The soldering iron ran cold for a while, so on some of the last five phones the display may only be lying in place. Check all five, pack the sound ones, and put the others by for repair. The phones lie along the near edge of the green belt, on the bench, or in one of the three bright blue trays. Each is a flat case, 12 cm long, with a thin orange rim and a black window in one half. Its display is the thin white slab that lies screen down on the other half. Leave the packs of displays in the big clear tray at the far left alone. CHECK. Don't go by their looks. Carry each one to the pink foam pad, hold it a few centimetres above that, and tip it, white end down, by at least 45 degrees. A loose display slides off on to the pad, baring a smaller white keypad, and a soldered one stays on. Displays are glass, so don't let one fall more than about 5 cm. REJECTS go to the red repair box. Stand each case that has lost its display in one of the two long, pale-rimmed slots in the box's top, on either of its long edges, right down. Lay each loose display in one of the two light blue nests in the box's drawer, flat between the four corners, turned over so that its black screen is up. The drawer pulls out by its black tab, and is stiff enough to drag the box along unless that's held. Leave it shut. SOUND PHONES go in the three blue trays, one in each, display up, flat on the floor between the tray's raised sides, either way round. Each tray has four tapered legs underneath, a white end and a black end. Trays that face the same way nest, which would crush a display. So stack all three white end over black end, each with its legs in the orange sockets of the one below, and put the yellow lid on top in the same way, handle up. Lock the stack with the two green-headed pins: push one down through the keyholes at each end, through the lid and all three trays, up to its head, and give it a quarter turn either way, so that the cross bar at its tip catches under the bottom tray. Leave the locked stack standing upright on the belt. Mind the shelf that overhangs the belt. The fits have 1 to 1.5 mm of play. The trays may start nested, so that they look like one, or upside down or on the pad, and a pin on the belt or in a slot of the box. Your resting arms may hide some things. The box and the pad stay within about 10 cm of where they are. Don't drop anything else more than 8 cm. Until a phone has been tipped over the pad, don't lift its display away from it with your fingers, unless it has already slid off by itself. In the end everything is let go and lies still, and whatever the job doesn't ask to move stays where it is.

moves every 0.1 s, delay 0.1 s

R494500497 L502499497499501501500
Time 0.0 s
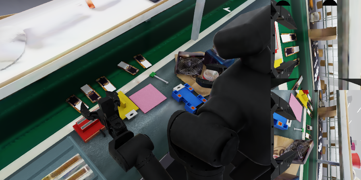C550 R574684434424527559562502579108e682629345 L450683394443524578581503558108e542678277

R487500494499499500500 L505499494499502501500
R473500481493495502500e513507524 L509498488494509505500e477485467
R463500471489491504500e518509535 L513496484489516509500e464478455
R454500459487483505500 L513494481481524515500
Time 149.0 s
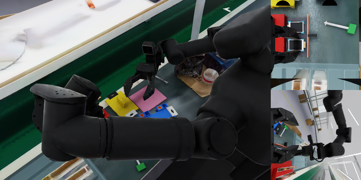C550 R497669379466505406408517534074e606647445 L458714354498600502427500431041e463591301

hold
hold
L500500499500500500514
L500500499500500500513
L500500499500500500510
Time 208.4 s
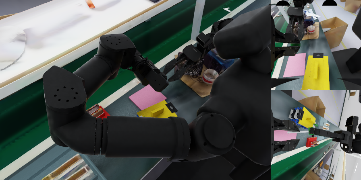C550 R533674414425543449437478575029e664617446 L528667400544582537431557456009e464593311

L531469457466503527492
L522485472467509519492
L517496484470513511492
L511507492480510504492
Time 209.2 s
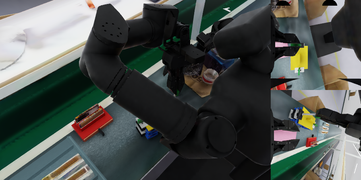C550 R533674414425543449437478574029e665617446 L539663383512597478413500451009e479579342

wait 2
L501503499
L500505500
L500507500
L500507501501500501492
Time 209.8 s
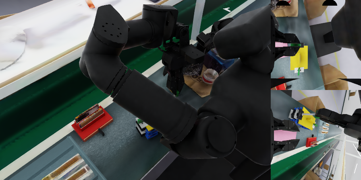C550 R533674414425543449437478574029e665617446 L539664383512597477413500451009e478579343

L500507500
L501507499
L501508500
L501508499e497510502
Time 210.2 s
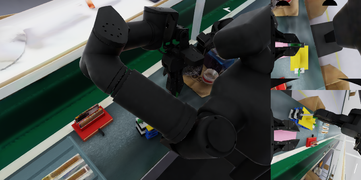C550 R533674414425543449437478574029e665617446 L539667383511597478413499451009e478580343

L500505499e497508501
hold
hold
hold
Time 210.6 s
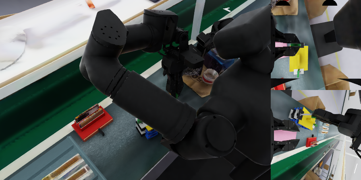C550 R533674414425543449437478574029e665617446 L539668383511597478413499451009e478582344

L501503501
L501506501
L501507500
L501508499
L500509499
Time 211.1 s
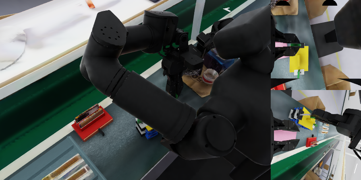C550 R533674414425543449437478574029e665617446 L539670383511597479413499451009e478583344

L500509499
L501509500
L501509500e497510502
L501508500e497511501
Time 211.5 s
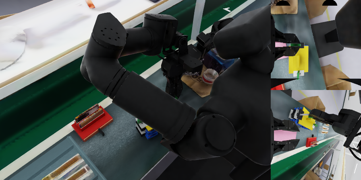C550 R533674414425543449437478574029e665617446 L539673383511597478413499451009e477585345

L501507499
L501507500
L500508500
L500508500
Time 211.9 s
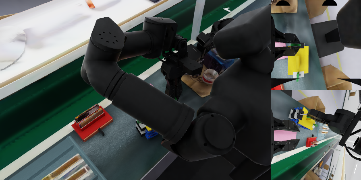C550 R533674414425543449437478574029e665617446 L539676383511597478413499451009e477588345

L500508500
L501509500
L501509500
L501509499
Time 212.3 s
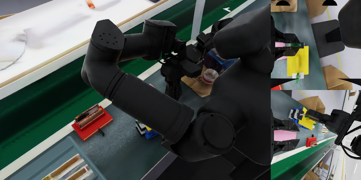C550 R533674414425543449437478574029e665617446 L539679383511597478413499451009e477589346

L500508500e497511500
L500508499e497512500
L501508499
L500507500
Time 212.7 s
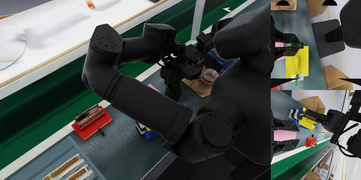C550 R533674414425543449437478574029e665617446 L539682383511597478413499451009e476593346

L500508500
L500509500
L501509500
L501508500
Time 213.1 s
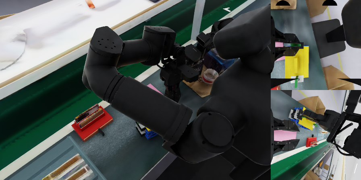C550 R533674414425543449437478574029e665617446 L539685383511597478413499451009e476594347

L501508500
L500509500e498510500
L500509500e498511500
L501508499
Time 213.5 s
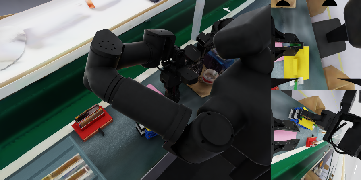C550 R533674414425543449437478574029e665617446 L539688383511597478413499452009e476596347

L500507500
L500500500
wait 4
L500501500500496500492
L500501500500492500492
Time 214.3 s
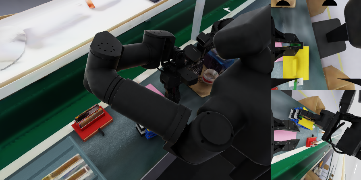C550 R533674414425543449437478574029e665617446 L539688383511597478413499451009e475598347

L501501500500482500492
L501501500500474500492
L500501499500468500492
L500501499500465500492
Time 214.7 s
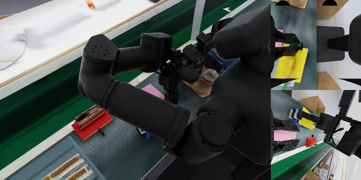C550 R533674414425543449437478574029e665617446 L540688384517597482431499427009e472597341

L500501498500463500492
L500501498500463500492
L500501497500463500492
L501501497500463500492
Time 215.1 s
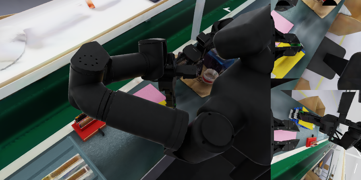C550 R533674414425543449437478574029e665617446 L539688384524597494480499402009e468597333

L501501497500464501492
L501501498500465500492
L502501498500471500492
L502501498499478499492e500517503
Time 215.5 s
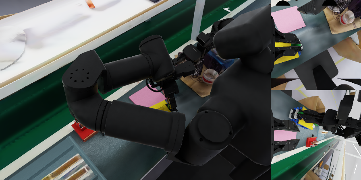C550 R533674414425543449437478574029e665617446 L539688384523597508531501405009e466603330

L502501498499487499492e501502503
L501501498499492500492
L500501498499497501492
L500501498
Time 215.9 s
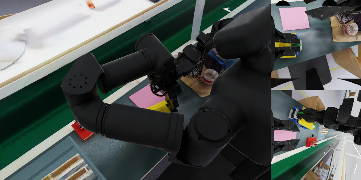C550 R533674414425543449437478574029e665617446 L539688384522597512548500412009e466606330

hold
hold
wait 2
L500501499500500500514
L500501499500500500513
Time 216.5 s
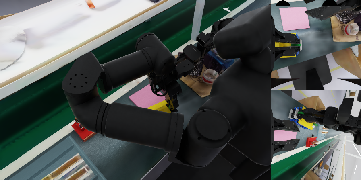C550 R533674414425543449437478574029e665617446 L539688384522597512548500412010e466606330

L500501499500500500511
L500500500500500500505
hold
hold
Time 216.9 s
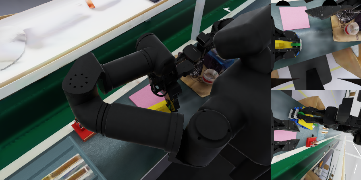C550 R533674414425543449437478574029e665617446 L539689384522597512548500412021e466606330

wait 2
L499496500
L499492500
L498481500
L497472500e500468493
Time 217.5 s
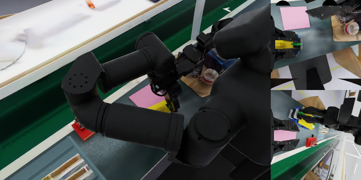C550 R533674414425543449437478574029e665617446 L539687383522597511548499412021e466604330

L491468509503504501500e501463490
L484470517506508503500
L483481518511518506500
L486491517515527509500
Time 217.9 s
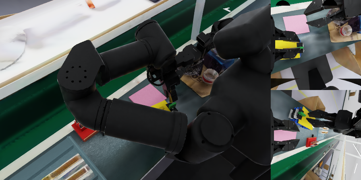C550 R533674414425543449437478574029e665617446 L535675387520597515540506408021e466594325

L489498509518533510506
L488499507519535510506
L487501502519535510508
L487501503520534509505
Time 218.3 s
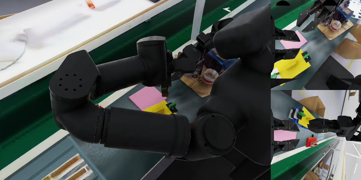C550 R533674414425543449437478574029e665617446 L530672394518593534491535407026e464591313

L488501499521534509507
L487501499521533509505
L489501496522533508507e501507465
L489500496523533508505
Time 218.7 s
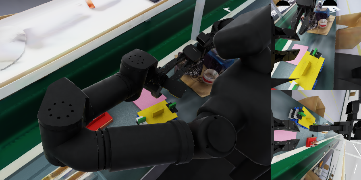C550 R533674414425543449437478574029e665617446 L527672395527581551443556440033e463594296

L489500492523532509507
L490500490523532509505
L493500487524532509506
L494499486524532509500
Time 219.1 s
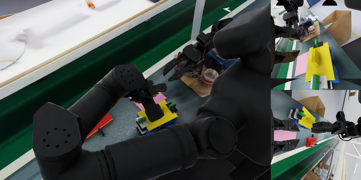C550 R533674414425543449437478574029e665617446 L524671392545566560419558497040e465598284

L496499483524531509505
L497500483525531510500
L501501481525531510500
L503502480525531510500
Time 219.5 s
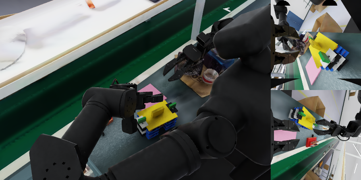C550 R533674414425543449437478574029e665617446 L522671385563553556423535554045e469605273

L503504479522527509500
L502506479520524507500
L501508484513515504500
L500511488505507502500
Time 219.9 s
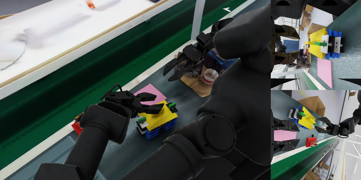C550 R533674414425543449437478574029e665617446 L523672377576547545448504585045e473611265

L501507493502503501500
L500503498
hold
hold
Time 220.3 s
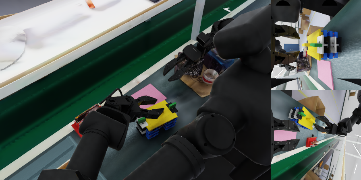C550 R533674414425543449437478574029e665617446 L524674374577547543452500587045e474613264

hold
L500502500
L501504501
L503508502
L506511503
L508515503
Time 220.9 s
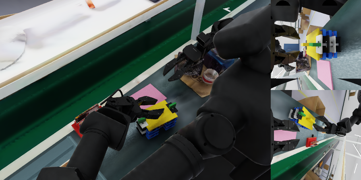C550 R533674414425543449437478574029e665617446 L525676375577547543451500587045e473612265

L509517503
L508516503
L507514502
L505510502
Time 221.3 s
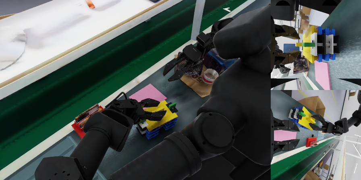C550 R533674414425543449437478574029e665617446 L528682377577547543451500587045e470612270

L504507501
L502503500500500500460
L500501500500500500460
L500500500500500500464
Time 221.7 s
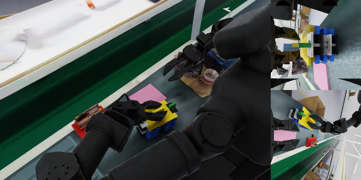C550 R533674414425543449437478574029e665617446 L529685377577547543452500587027e469612272

L500500500500500500483
L500500500500500500489
L500500500500500500489
L500500500500500500489
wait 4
L498494502
L496488505
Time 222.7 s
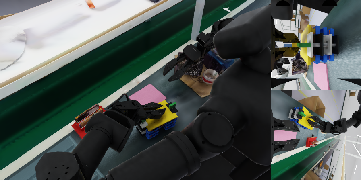C550 R533674414425543449437478574029e665617446 L529685377577547543451501587012e469612272

L483482520500489501490
L471477534501478501490
L460479544502469501490
L454484549502464501490
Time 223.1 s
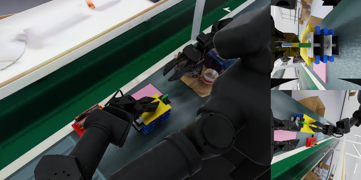C550 R533674414425543449437478574029e665617446 L520680386566548558433502574012e470611270

L451489549502465501490
L451491547502469501490
L450494547501471501490
L448495548501471501490
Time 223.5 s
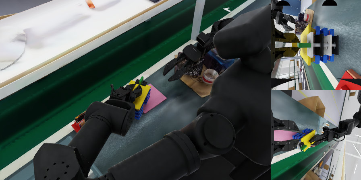C550 R533674414425543449437478574029e665617446 L498678405529548583405501532012e467609276

L448495548502472501490
L448496548502472501490
L447498548501471500490e493494557
L447497548502470500490e497496561
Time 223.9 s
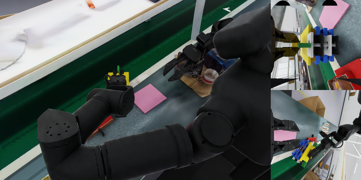C550 R533674414425543449437478574029e665617446 L476679423491549587401501490012e463606295

L445498547502468501490
L445500546502466501490
L452501543502471501490
L457501539502476501490
